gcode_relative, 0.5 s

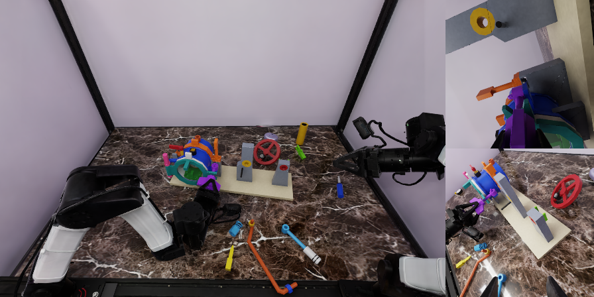R 262 -327 217, 45 76 -47, 67 -63 -39, 42. L 286 35 93, 98 -17 -2, 4 33 -94, 28. Camera -173 -25 634, 76 3 -65, 2 -100 -2

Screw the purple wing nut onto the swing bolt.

T1 G91 G1 X0.0 Y0.0 Z0.0 A0.0 B0.0 C0.0 S42.1
T2 G91 G1 X0.9 Y1.8 Z0.7 A0.2 B-0.1 C-0.5 S81.3
